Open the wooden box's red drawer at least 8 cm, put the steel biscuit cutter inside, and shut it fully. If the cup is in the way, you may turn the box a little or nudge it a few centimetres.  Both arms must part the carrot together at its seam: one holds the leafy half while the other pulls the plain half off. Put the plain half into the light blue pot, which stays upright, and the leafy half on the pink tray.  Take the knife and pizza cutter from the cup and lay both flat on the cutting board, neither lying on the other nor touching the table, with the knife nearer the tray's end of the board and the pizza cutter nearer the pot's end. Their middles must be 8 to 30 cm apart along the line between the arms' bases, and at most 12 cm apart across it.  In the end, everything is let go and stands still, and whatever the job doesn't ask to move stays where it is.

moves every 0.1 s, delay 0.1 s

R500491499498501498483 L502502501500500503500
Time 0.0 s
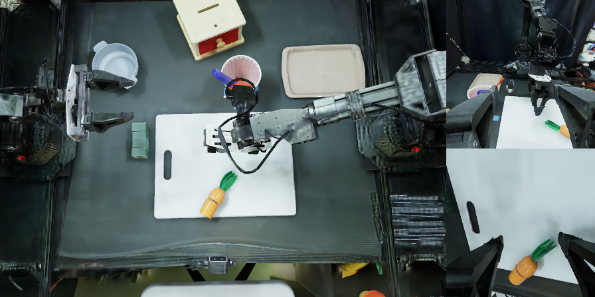C579 R501725294471595507596529501061 L459675309600495508507486401062

R500482497496503497483 L505504502500500506500
R497467496494505496490 L508504504499499509500
R495457497493506495500 L511502506499498510500
R495458499494505496500 L511500506499498509500
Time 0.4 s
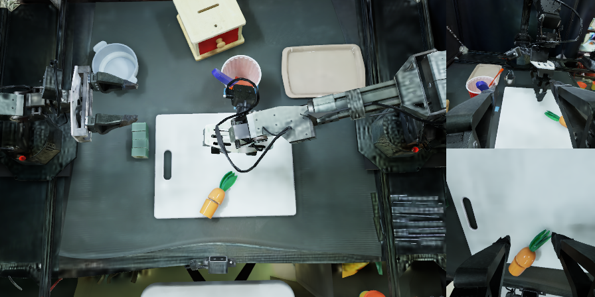C579 R503718292479598503598521496045 L461679309599507507508486401062

R497458506493506495500 L512501507499498510500
R498457511491507494500 L512502509499497513500
R499463513492507495500 L511500508499497511500
R500470523492507495500 L509499509499497511500
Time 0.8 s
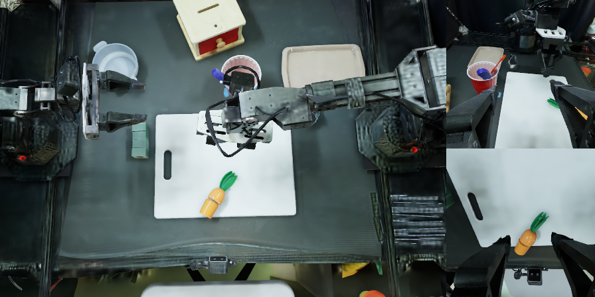C579 R503705294488599495598511487044 L464683311597523509512486402062

R502474529492506495500 L509500509499497512500
R503476533492507495500 L508500510499497511500
R504481537493506495500 L507499510500497511500
R505485539494505496500 L506498510500496511500
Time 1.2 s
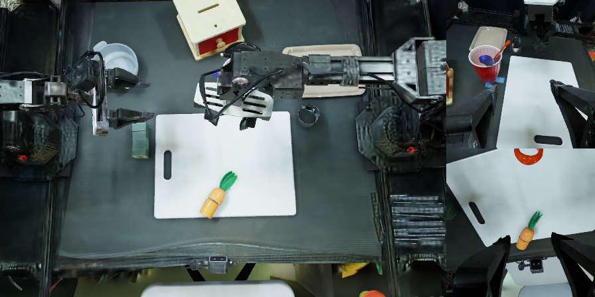C579 R505699304496599487598502480044 L466687313592539510516487402062

R505487542495505496500 L505498511499496511500
R502490529497504499500 L504495509500497506500
R502494529498503500500 L502495510500497507500
R503496532498502500500 L502496510499496510500
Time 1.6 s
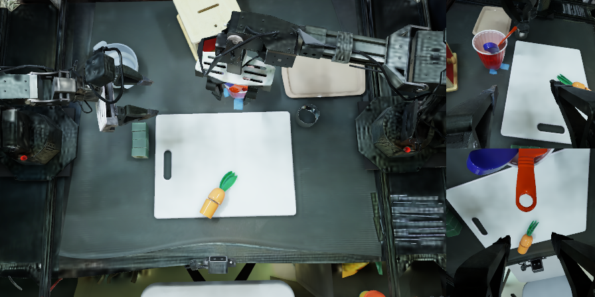C579 R506697315500599483597496476044 L466689315585551512520488403062

R503497534498502500500 L501496511499496510500
R503498533499503501500 L500497512499495513500
R501500528 L498497515498494515500
R499499518 L495497516498493517500
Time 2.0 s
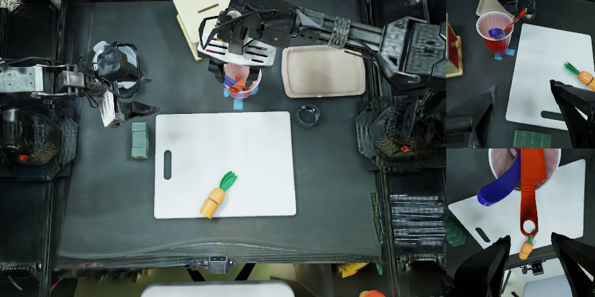C579 R508699326502598481597494475044 L465692318573567514526491404062

R498496510 L493496517498492517500
R498495505 L492494516498492516500
R497494503 L492493515499493514500
R497494503 L493492513499494510500
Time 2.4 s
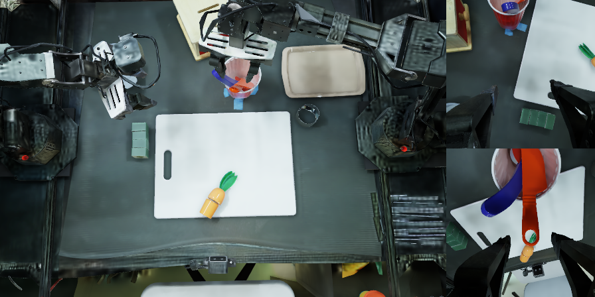C579 R508699328502598481597493475044 L461694322555582516535495406062

R497494502 L494491511499495508500
R498495502 L495491510499495507500
R499497502 L496490510500495506500
R500497502 L497490509500495504500
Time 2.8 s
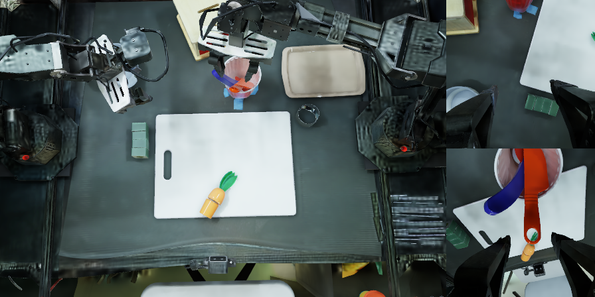C579 R507698328500598481597495474044 L458694324543589516539498408062

R500498501 L497491509500495504500
L497491509500495504500
L498490507500496502500
L500490506
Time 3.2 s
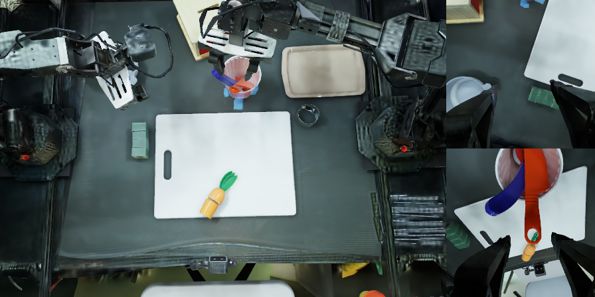C579 R507698328500598481596495474044 L456694325536592517542501409062

L502491505500498498500
L502491505500498497500
L502491504500498497500
L502490504501498497500
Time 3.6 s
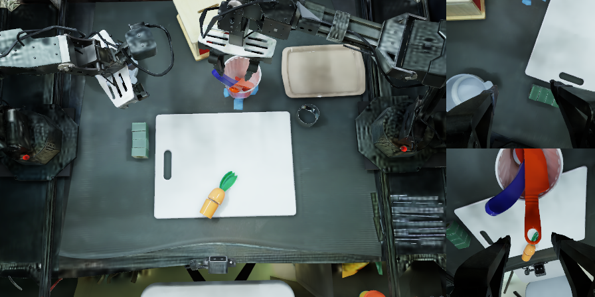C579 R507698328500598481596495474044 L456694326535592517543500409062

L502492502
L501494502
L500496501
L500497501
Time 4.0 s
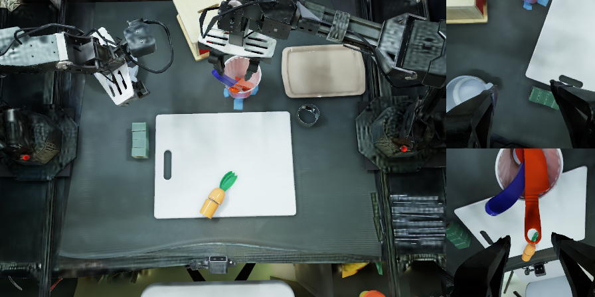C579 R507698328500598481596495474044 L457692326537591518543500410062

hold
hold
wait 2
R501508497500501499500
R502516496500502498500
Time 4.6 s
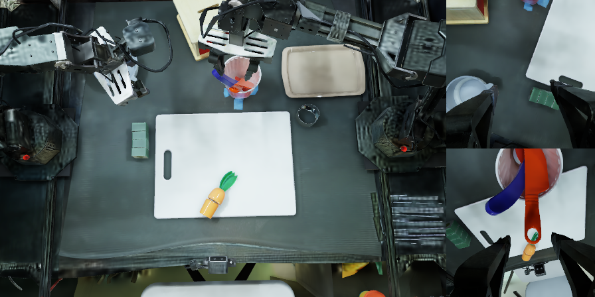C579 R507698329499598482596496474044 L457692326537591518543500410062

R504524494499502497500
R505526493499502496500
R505524492499501496500
R505521492500501497500
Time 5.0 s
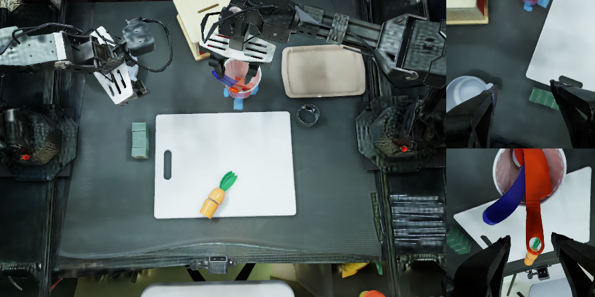C579 R507704328500598481596495471044 L457691326537591518543500410062

R504517492500500497500
R504514493
R504513494
R504514494
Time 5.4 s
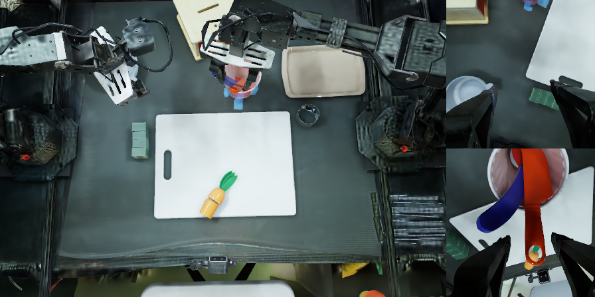C579 R508708327500598482595494471044 L457691326537591518544500410062

R504514494
R504514494
R504513494499500497500
R504510494499500497500
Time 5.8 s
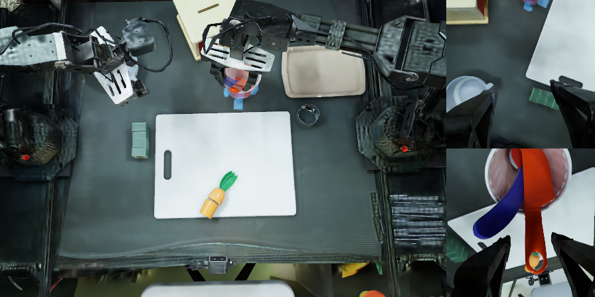C579 R508710327500598482595494470044 L457691326537591518544500410062

R504509495
R504509495
R504509495
R503508495
R503507496
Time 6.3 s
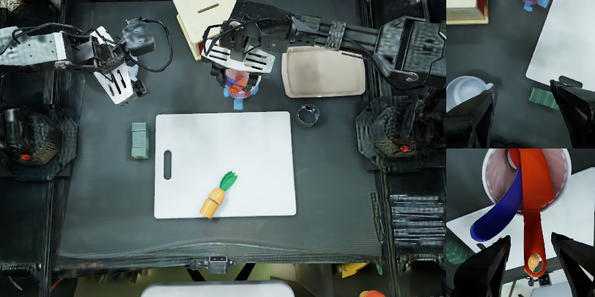C579 R508711326501598481595493470044 L457691326537591518544500410062

R502505498
R501504499
R501502499
hold
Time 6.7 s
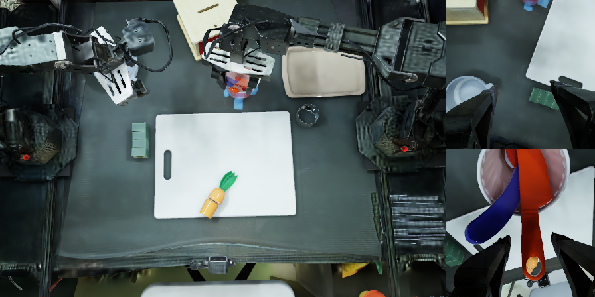C579 R509712325502598481595492470044 L457691326537591518544500410062

hold
hold
hold
R500500501500500500460
R500500500500500500460
